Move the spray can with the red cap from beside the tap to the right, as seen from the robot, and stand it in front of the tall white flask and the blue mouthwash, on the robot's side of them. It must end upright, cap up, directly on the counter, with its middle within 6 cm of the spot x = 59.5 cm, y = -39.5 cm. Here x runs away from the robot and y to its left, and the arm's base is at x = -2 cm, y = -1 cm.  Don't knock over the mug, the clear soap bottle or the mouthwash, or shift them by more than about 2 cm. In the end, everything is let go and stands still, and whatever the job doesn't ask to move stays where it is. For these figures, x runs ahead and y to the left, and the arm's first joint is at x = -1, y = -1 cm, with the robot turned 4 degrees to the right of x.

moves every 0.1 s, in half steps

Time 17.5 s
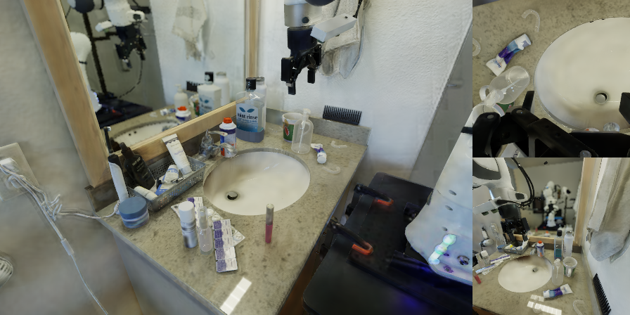C530 R546549428513598511427518434088e620448341

R475506517501508502500
R450512532502516504500
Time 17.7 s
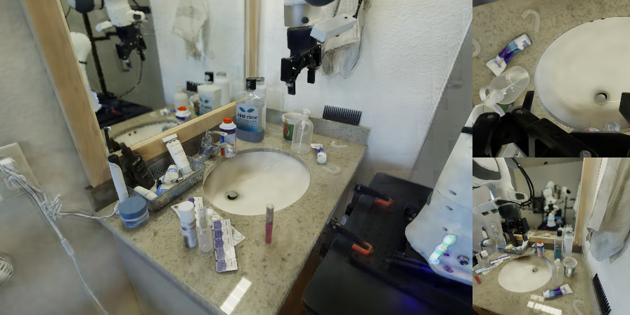C530 R545550429513598511426517435088e619448342

R449512532502516506500
R431516542502520506500
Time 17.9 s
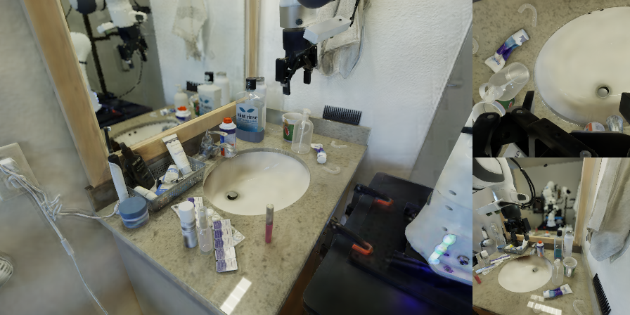C530 R542550431512599512424517438088e617448344

R421520549503526507500
R410520555504532509500
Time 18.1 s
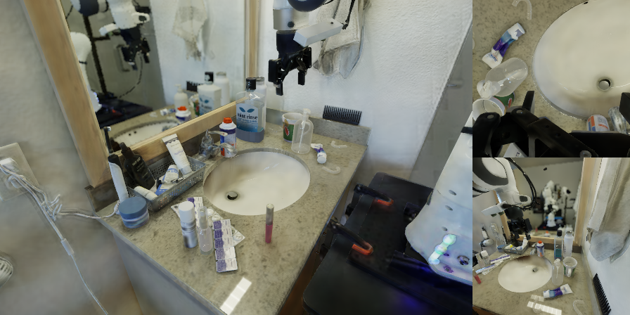C530 R538552434511599513420517443088e613448348

R427516544501524508500
R426516546501526508500
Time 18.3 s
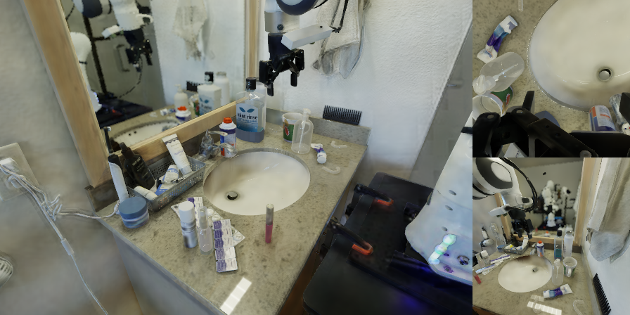C530 R533553437511599513416516448088e609448352

R423516550501530508500
R416516553504534509500
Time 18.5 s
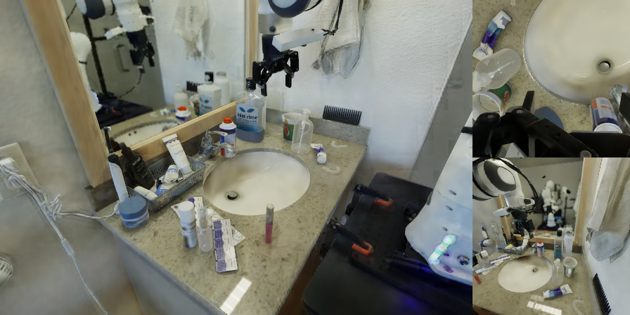C530 R528554440510599513413515454088e605449355

R409522558503538512500
R406528559503540512500
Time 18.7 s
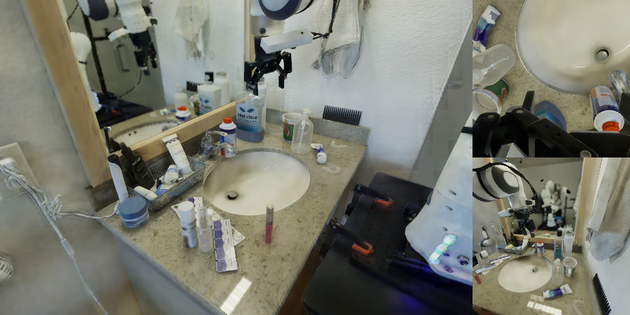C530 R523555444508599514408513462088e601450359

R409528558503538512500
R409532558503538512500
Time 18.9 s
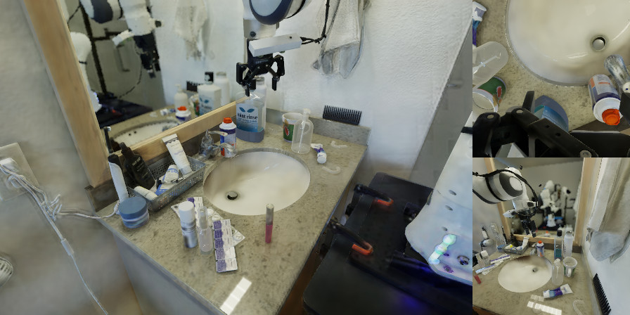C530 R517558447507599514405511471088e597452363

R407534558503538512500
R409536558505538511500
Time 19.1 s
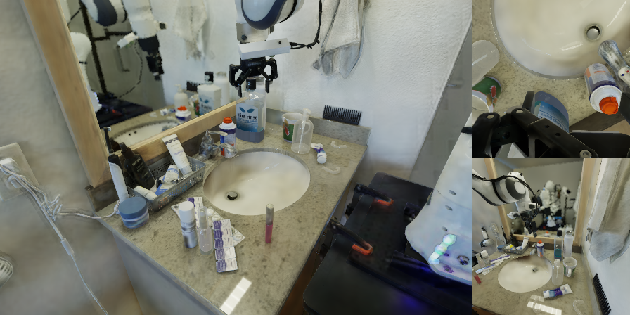C530 R511560451505599515402508480088e593454367

R408540556505536511500
R413544552504534509500
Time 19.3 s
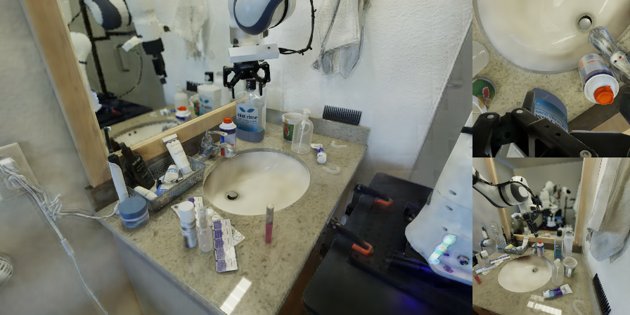C530 R506563454504599515401505489088e588456371

R421542549503530507500
R432536544505524507500
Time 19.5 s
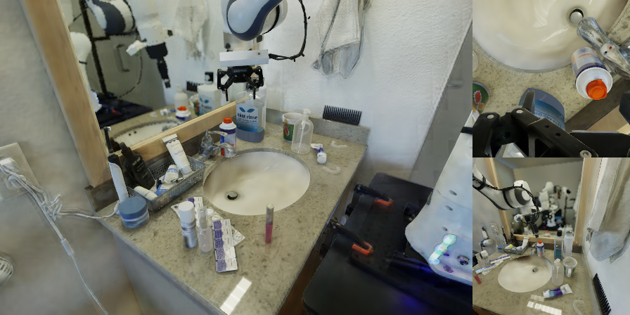C530 R501566457503599515400503496088e585459375

R452524535504516505500
R461520531503514503500
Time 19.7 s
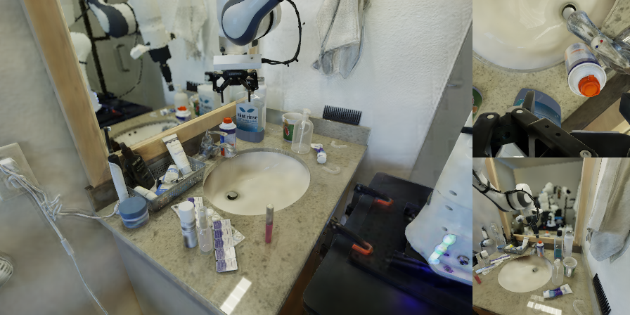C530 R497568459502599515400502500088e582461377

R468516527503512501500
R470514526503510501500
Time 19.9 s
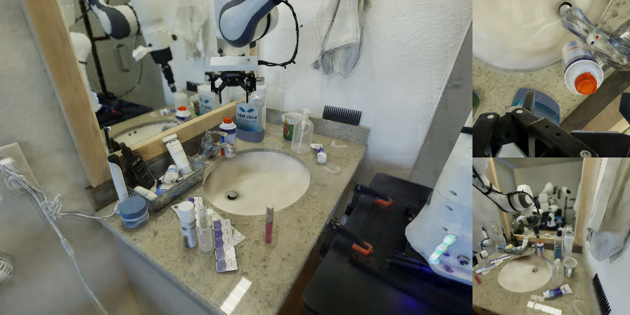C530 R495569460502599515400501502088e580462378

R473516522504510500500
R476516521504508500500
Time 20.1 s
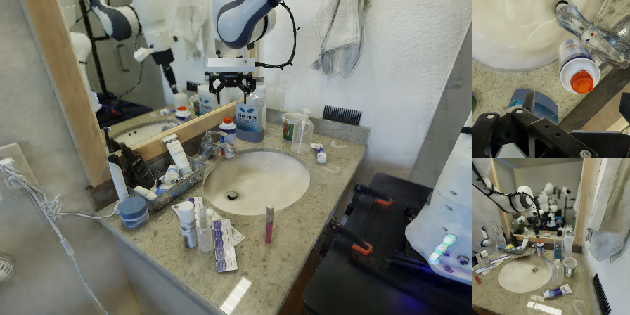C530 R494570461502599516400501504088e579463379

R478514520504508500500
R480512519504508500500
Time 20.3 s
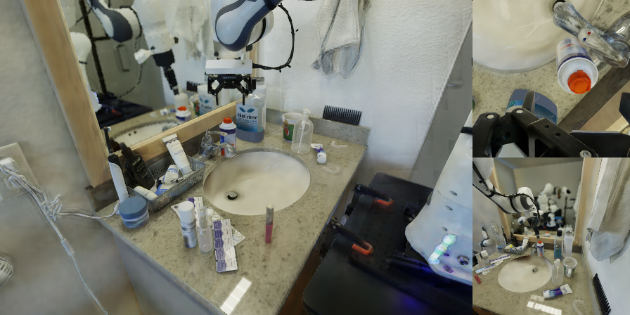C530 R493571462501599516400501506088e578464380

R481512521504508500500
R484510518504506500500
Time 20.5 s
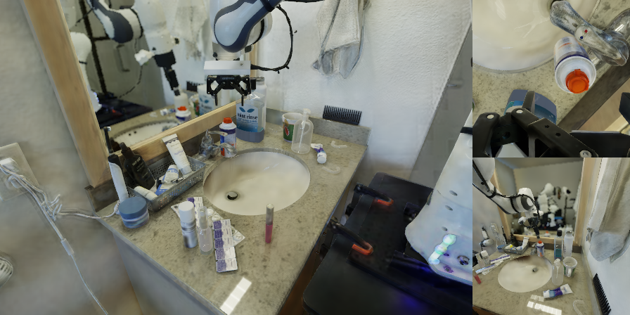C530 R492572462501599516400500507088e577465381

R487508516
R490504513
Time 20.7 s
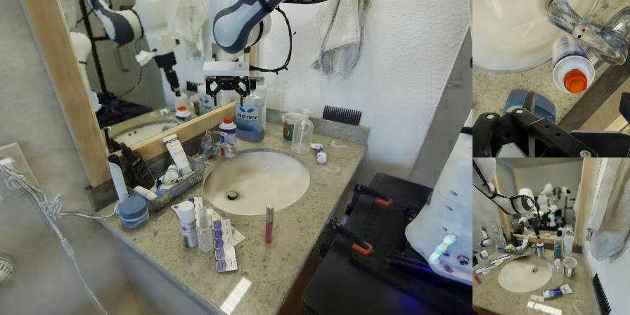C530 R491573463501599516400500508088e577466381

R492502512
R494500511
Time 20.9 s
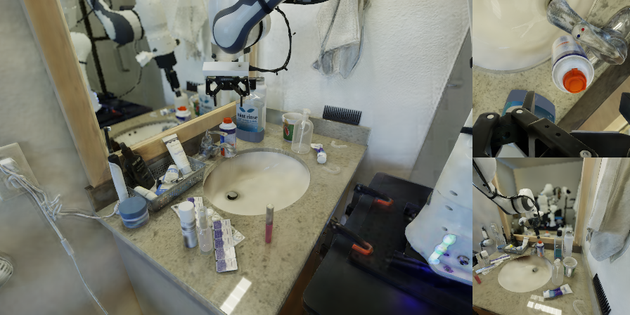C530 R491573463501599516400500508088e577466381

R496500510
R497502508
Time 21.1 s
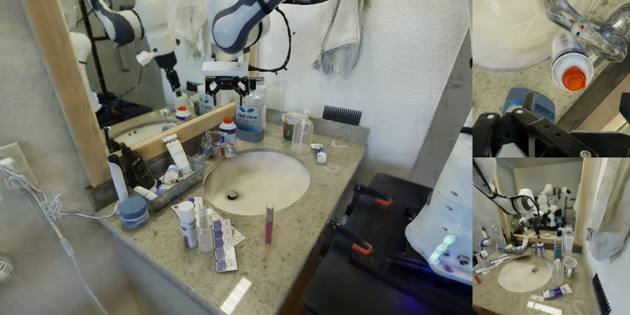C530 R491573464502599517400500509088e576466381

R496502506
R497502503
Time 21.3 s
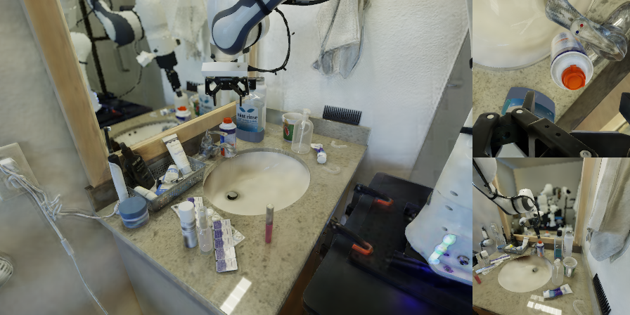C530 R490573464502598518400500509088e576466381

hold
hold
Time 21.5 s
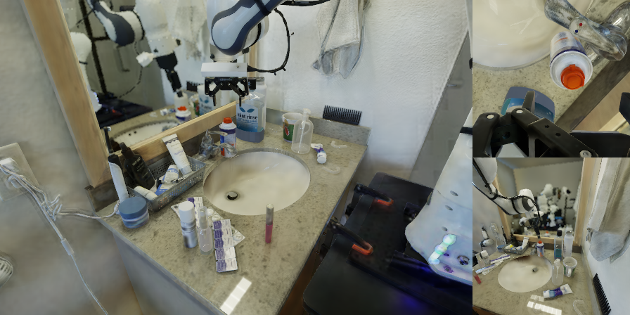C530 R490573464502598518400500509088e575467381

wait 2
R499524507
R496552512
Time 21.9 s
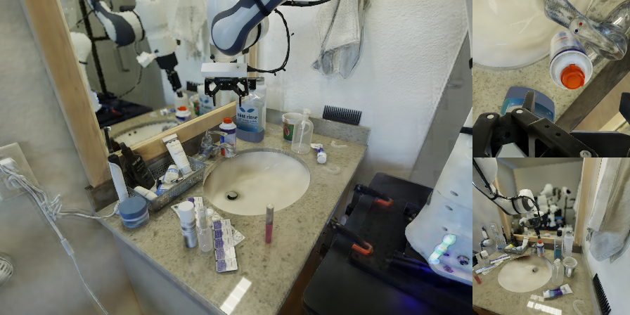C530 R490574465502598518400500509088e575467382

R494578518
R493598520
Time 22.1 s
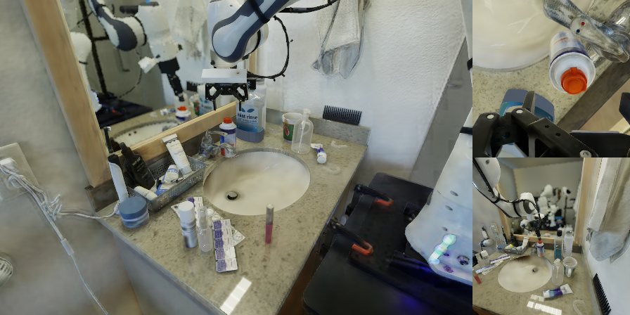C530 R490579466502598518400500509088e573469383

R494578516
R494572511
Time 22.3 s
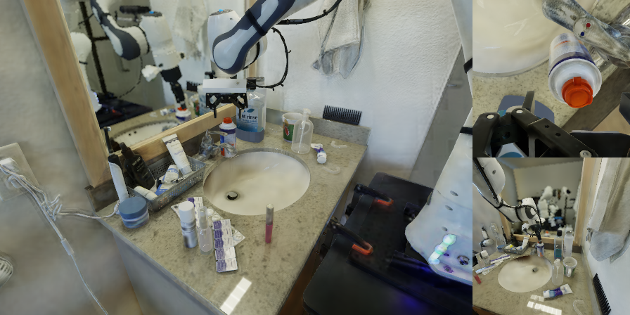C530 R490587467502598518400500509088e571472385

R495566509
R496560506
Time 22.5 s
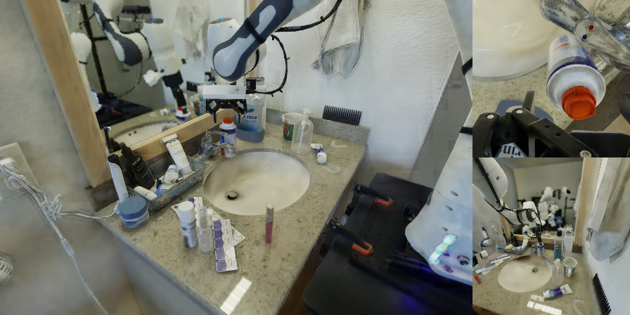C530 R489591467502598518400500509088e570474387

R497556503
R497546503
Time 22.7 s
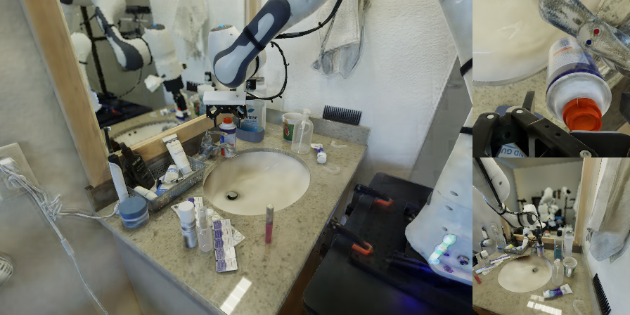C530 R489596467502598518400500509088e568476388

R497534503
R499520503
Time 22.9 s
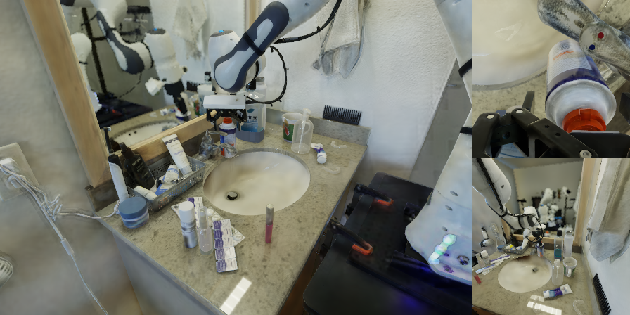C530 R489599467502598517400500509088e568477389

R499510503
hold
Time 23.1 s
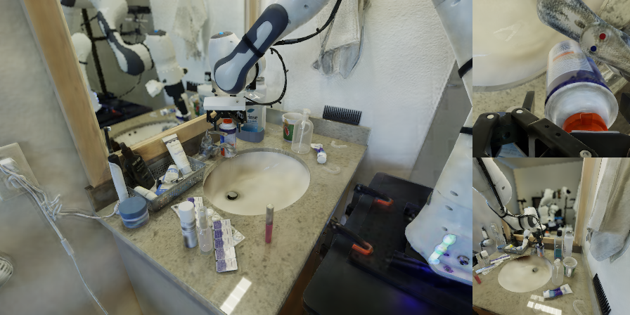C530 R489600468502598518400500509088e567478389

hold
hold
hold
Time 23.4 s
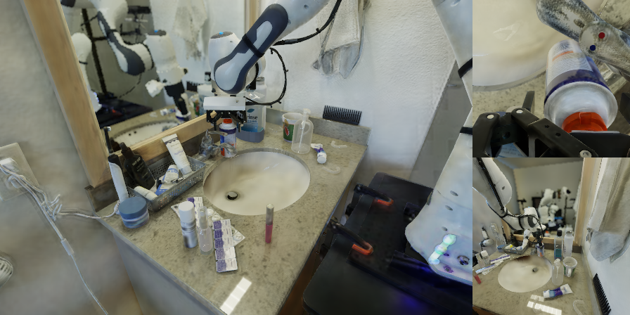C530 R489599468502598518400500509088e567478389

R500500500500500500460
R500500500500500500460
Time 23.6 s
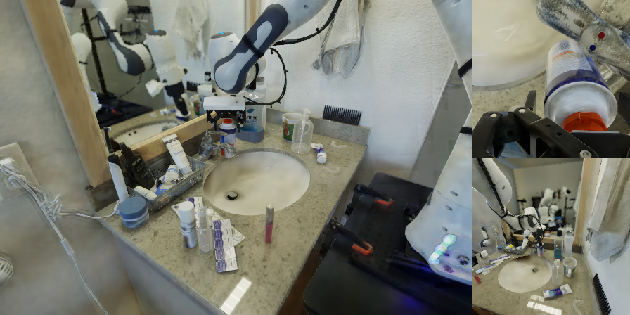C530 R489599468502598518400500509080e567478389

R500500500500500500460
R500500500500500500460
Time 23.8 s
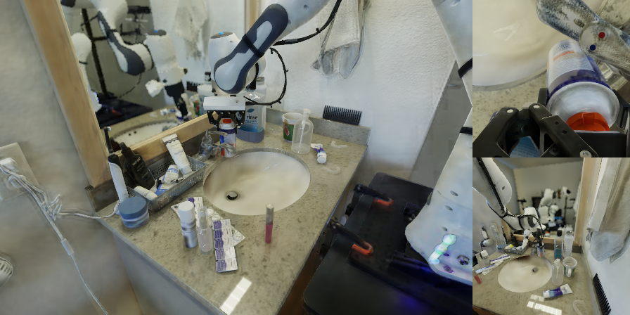C530 R489599468502598518400500509065e567478389

R500500500500500500460
R500500500500500500460
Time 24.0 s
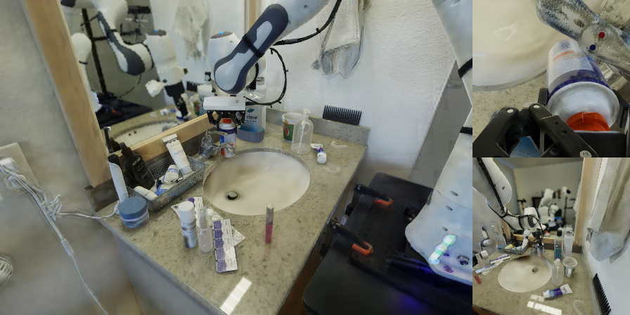C530 R489599468502598518400500509065e567478389

R500500500500500500460
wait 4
R502480499
R503460501
R505424502
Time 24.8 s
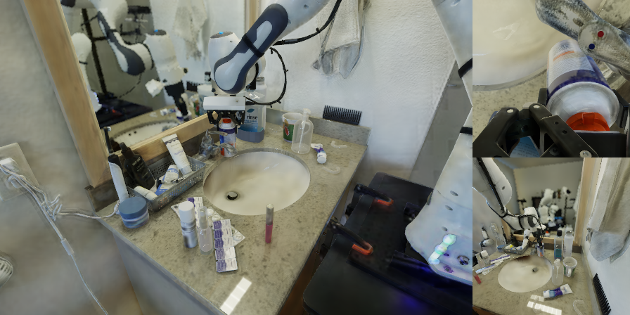C530 R489599468501598518400500509065e567478389

R508390503
R514366498
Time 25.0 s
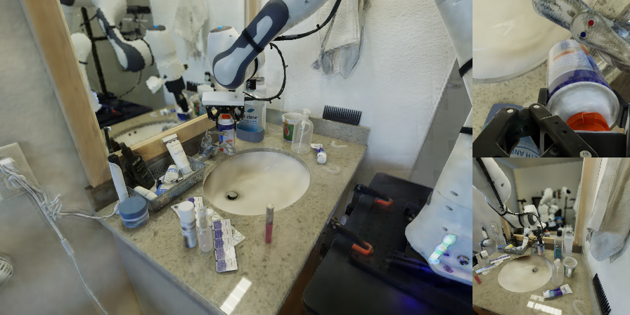C530 R488593470501598519400499509065e568476388

R519352494
R520386490
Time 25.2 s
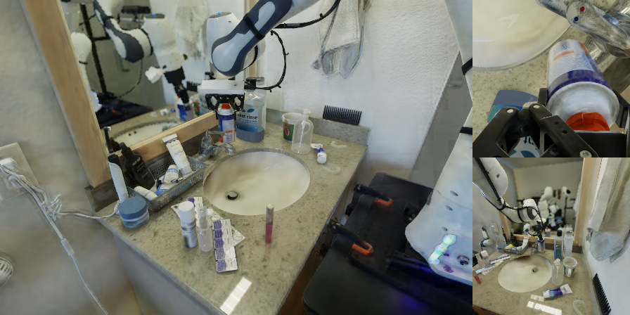C530 R488584471501598520401499510065e571473386

R517426484493496499490
R515462483493496499490
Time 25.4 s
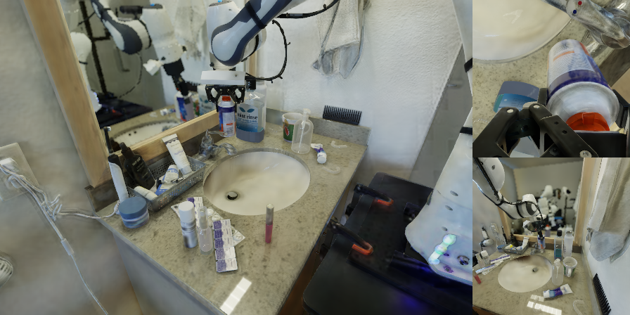C530 R489579471502598521401499510065e572471385

R512484482493496499490
R510488483493496499490
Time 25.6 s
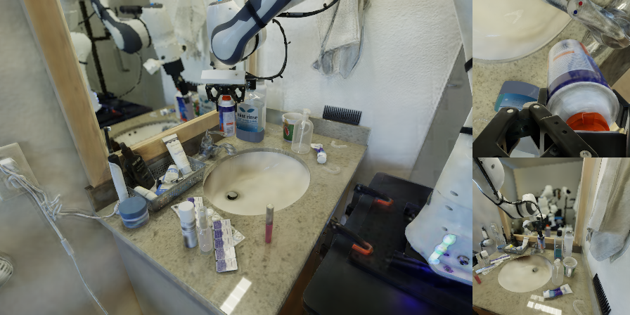C530 R489579471502598520401500510065e572471385

R510488483493496499490
R509486485494498500490
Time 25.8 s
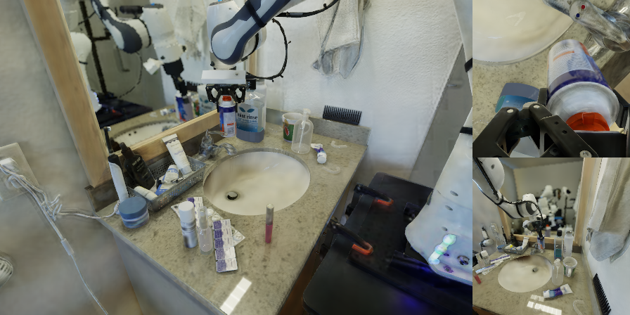C530 R490579470502598519400501509065e572471385

R506486489
R505486491
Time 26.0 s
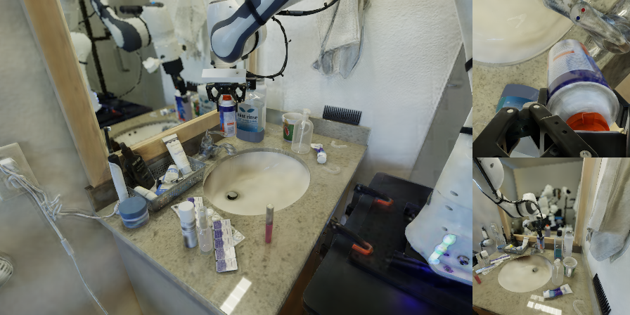C530 R490578469502598518400500509065e573470384

R504492494
R505498496
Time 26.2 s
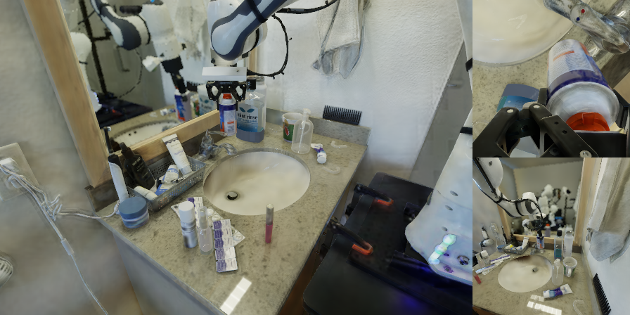C530 R490577469502598518400500509065e573470384

R504502498
R502504499
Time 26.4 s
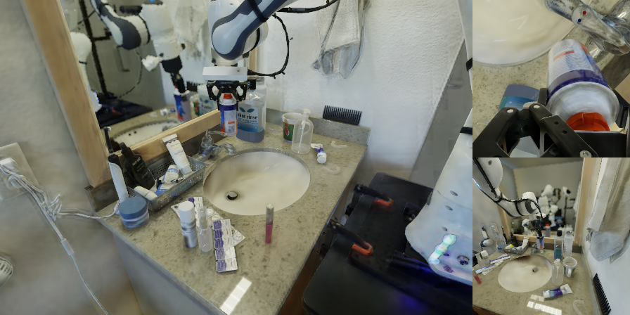C530 R491577468502599517400500509065e574469384

hold
hold
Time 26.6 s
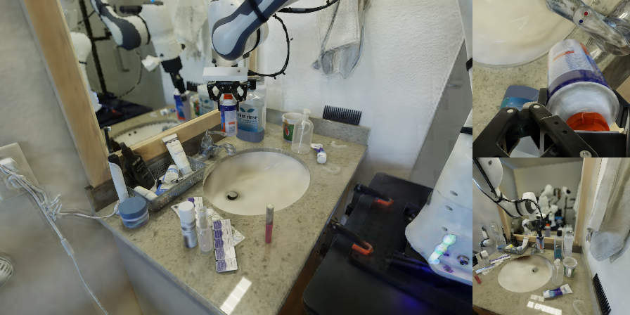C530 R491577468502599517400500509065e574469384

R497500503
R497500503
R497500503
R497500503
R497500503
R497500503
R497500503
R497500503
R497500503
hold
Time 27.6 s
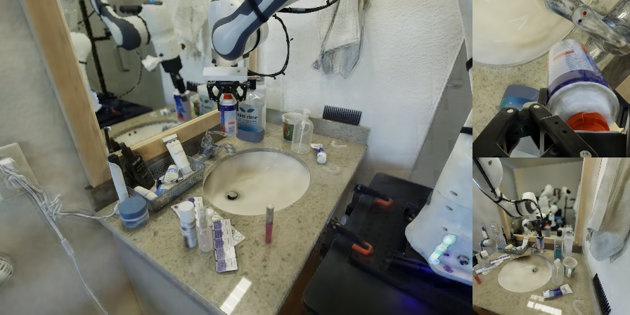C530 R491577468502599517400500509065e574469384

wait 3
R527490497500490500490
R553478493500478500490
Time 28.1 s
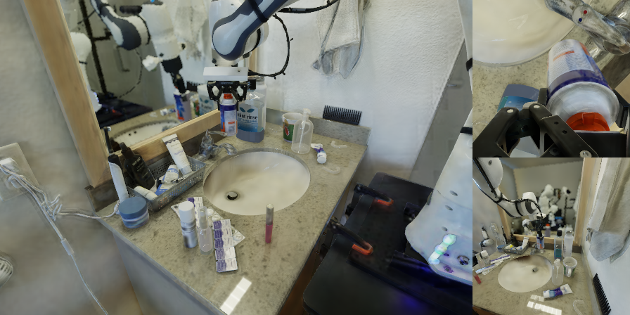C530 R491577469501598517400500507065e574469384

R554478490500480500490
R570468481500474500490
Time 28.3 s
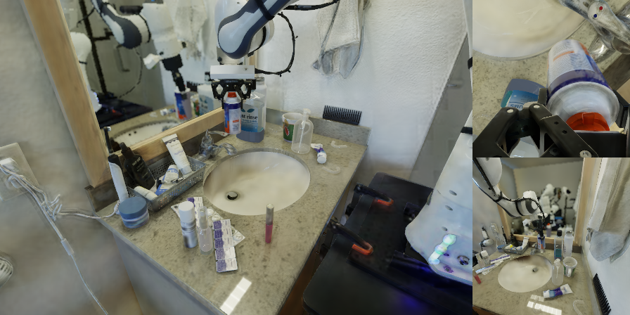C530 R495575470500598518400500501065e577467383

R580462473500468500490
R577464467498466501490
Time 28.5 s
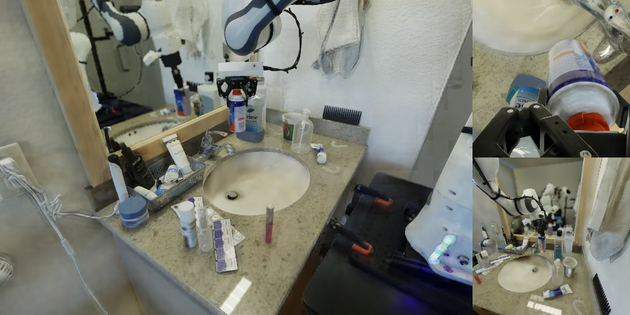C530 R500573469499598518400500494065e581464381

R587462470498462501490
R593462474498458501490
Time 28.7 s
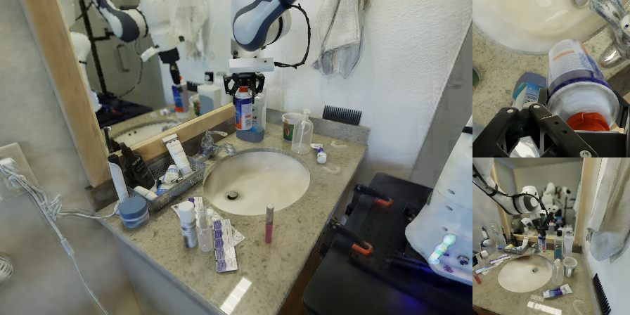C530 R506570468498598517401500485065e585461379

R578470478500464500490
R582470487500462500490
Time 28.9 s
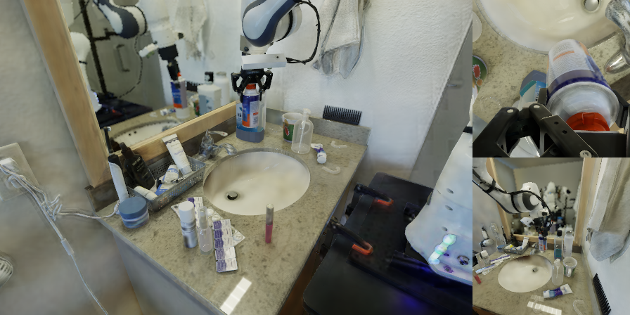C530 R512568468496598517403501476065e589458376

R582472494500458500490
R566478496499464503490
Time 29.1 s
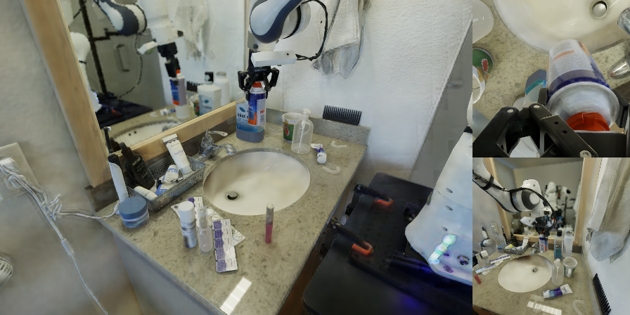C530 R517566469495599516406501466065e592456375

R567478511501462502490
R569480521501458502490
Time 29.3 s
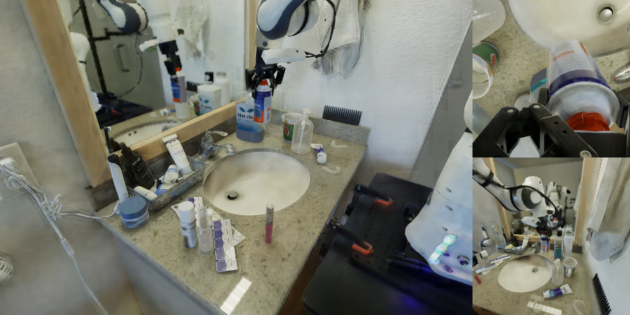C530 R523565470493599516409500458065e595455373

R553484517501466502490
R554486531501462502490
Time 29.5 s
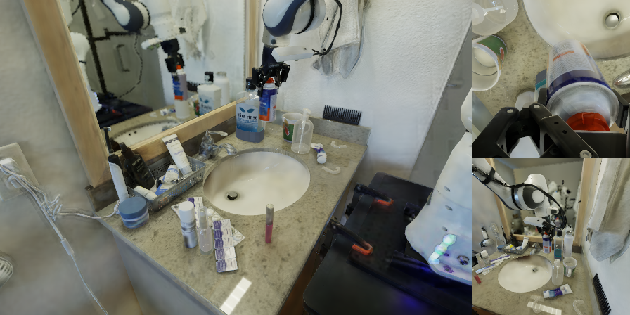C530 R527564472492599515414500450065e596454373

R555488542501458502490
R543490534500466500490
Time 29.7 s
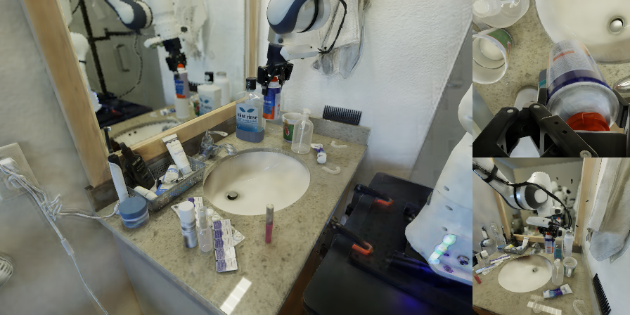C530 R531564475490599514419500441065e598454373

R544492549500464500490
R544492559500458500490
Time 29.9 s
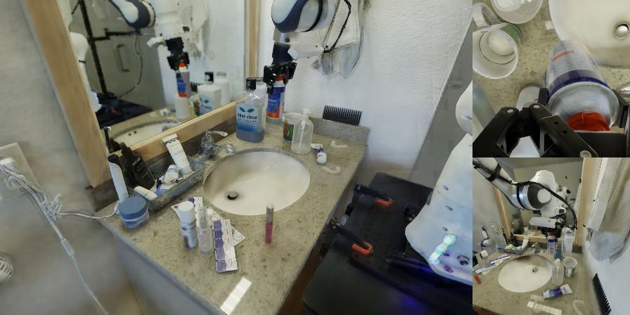C530 R535563478489598514424500435065e599454374

R531494552500466500490
R535498563497464499490
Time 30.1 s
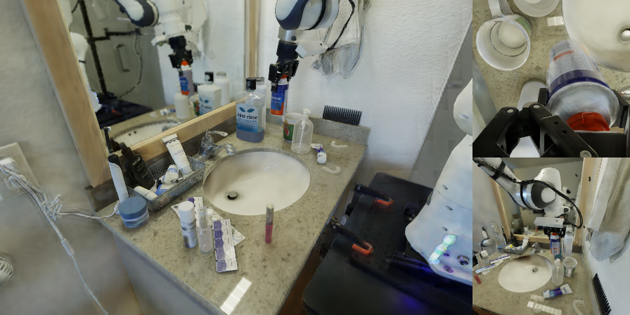C530 R539562482487598514431501428065e599455375

R538502571497460499490
R529504564496464500490
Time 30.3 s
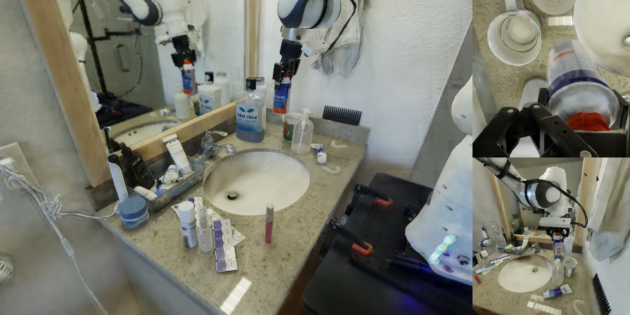C530 R542562486486598513438501422065e599455377

R524508577496464500490
R513512583495464498490
